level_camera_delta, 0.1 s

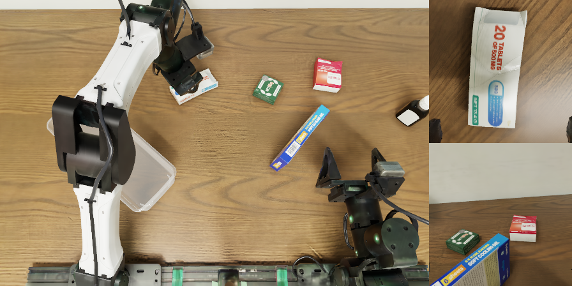R 275 601 183, -3 8 100, 99 10 2, 94. L -76 691 412, 22 97 14, 59 -2 -80, 79. Camera 787, 0 95 33, 100 0 0

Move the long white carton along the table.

L508504512501509504499
